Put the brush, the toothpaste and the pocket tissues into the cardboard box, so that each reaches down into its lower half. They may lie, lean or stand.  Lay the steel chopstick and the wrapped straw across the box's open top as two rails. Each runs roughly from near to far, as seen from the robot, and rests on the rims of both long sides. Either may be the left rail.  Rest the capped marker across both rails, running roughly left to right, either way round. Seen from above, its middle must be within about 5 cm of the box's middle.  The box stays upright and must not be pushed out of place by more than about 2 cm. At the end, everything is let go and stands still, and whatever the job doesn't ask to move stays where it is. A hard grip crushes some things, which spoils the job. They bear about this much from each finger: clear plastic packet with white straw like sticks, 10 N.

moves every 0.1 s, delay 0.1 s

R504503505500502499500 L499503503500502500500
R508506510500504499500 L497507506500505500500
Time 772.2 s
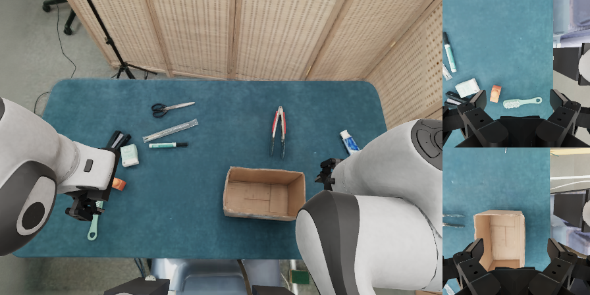C569 R559642269501600500491500400085e550557151 L435644275500600497491497400085e425557159

R516512519500509498500 L494516514500511500500
R523517527499512496500 L491525522500516500500
R529521532498514495500 L487534528499521500500
R531524536497515495500 L486540530499523501500
R530525537497515495500 L486543532498525501500
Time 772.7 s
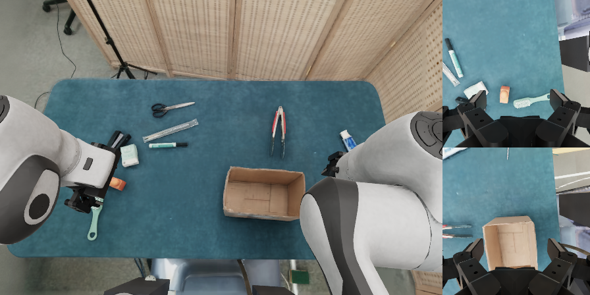C569 R564646275503600501480501402085e549554158 L433648280500600500476500403085e425555165

R530525538497516495500 L486543532498525501500
R529524539497516495500 L487541533498526501500
R529523539497516495500 L486539535499526501500
R529523539497515495500 L486538537499526501500
R529524539497515495500 L485539537499526501500
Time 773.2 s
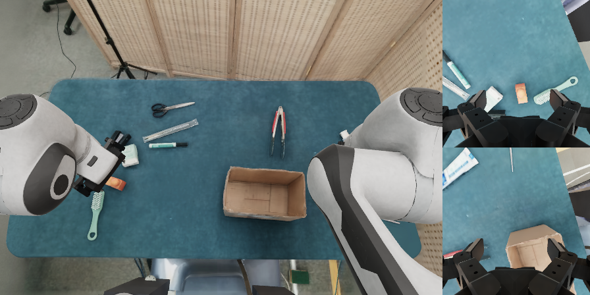C569 R576654288508600497460500408085e551550179 L428663292500600500445500416085e424550184

R530524539497515495500 L485540537499526501500
R530525539496515495500 L485540537499525501500
R530525539496516495500 L485540537499525501500
R529525540496516495500 L486541537499525501500
R529525540497515495475 L488540536499524500500
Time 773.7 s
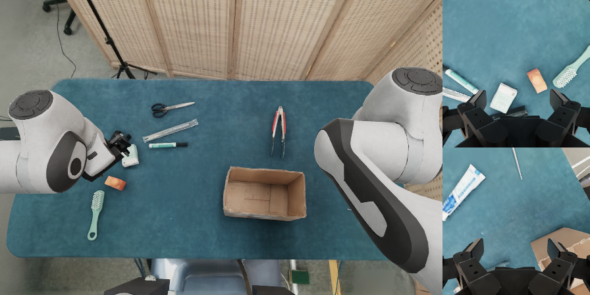C569 R585661298511599492445500417085e554550196 L423674302500600501424500435085e424550201

R529525540497515495475 L489539536498523500500
R530525540496515496478 L491536533498521500500
R530525539496516496488 L492533531499519499500
R531525538495516496500 L493529527499516499500
R532525536494516496500 L493525523500514499500
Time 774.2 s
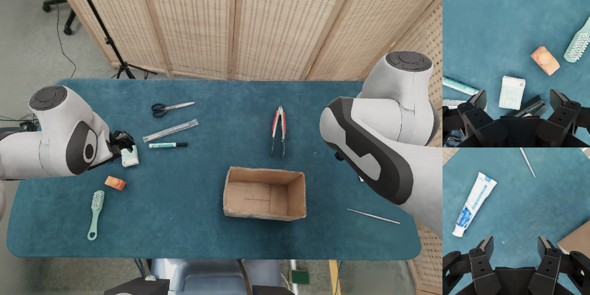C569 R595669311513598488430501428060e560555214 L419685312499600500409499458085e427553218

R532525536494516496500 L493521519500511499500
R532524536494516496500 L493519517500510499500
R532524535493516497500 L494516514500508499500
R532524535493516497500 L495514512500506499500
R531524536493516497500 L496512510500504499500
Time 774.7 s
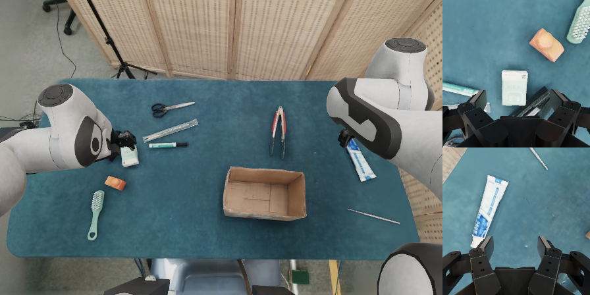C569 R605676323514597481418501443060e566564230 L417691317499600500405499470085e428556226

R530524536494516497500 L497511509500504499500
R527523534494515498500 L498511509500504499500
R524522532495514499500 L498511508500503499500
R520520528495513500500 L499509507
R517517525496511500500 L500508506
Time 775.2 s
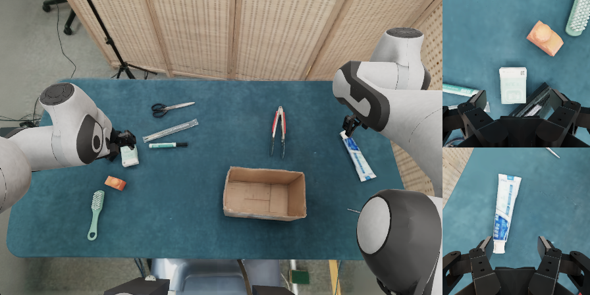C569 R617684334513596474409501459060e571578245 L416693319499600500403499475085e428557228

R514514521496510500500 L500507505
R511512518496508500500 L501507505
R509510515497507501500 L501507504
R508510513497507501500 L500506503
R505508509498505501500 L500505502
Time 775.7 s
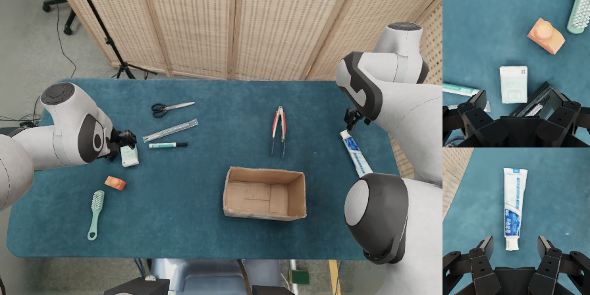C569 R621687340512595470406501466060e573588252 L416694320500600500403500475085e428558230

R504507507498505501500 L500502502
R503506505498504501500
R502505504498504501500
R502505504498504501500
R502505504498504501500
